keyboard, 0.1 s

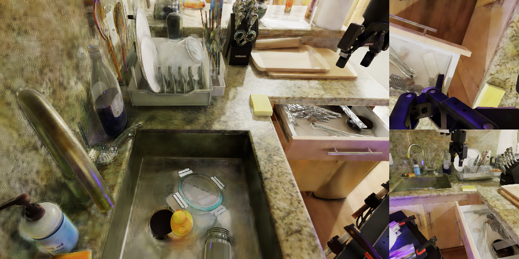R 427 269 544, -9 99 -8, -94 -11 -32, 89. Camera 512, 1 68 73, 100 -2 0

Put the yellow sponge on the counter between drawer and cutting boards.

> a18 f14 w14 e2 l1
